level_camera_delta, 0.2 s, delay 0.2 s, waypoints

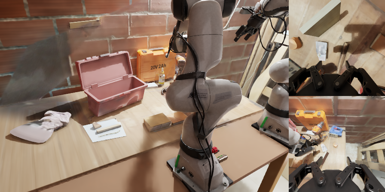R 580 249 1171, -23 87 42, 89 1 46, 90. L 296 523 1155, -2 100 2, -55 1 -84, 88. Camera 633, 0 48 88, 100 0 0

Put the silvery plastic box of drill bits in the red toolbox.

L560534553498502498499
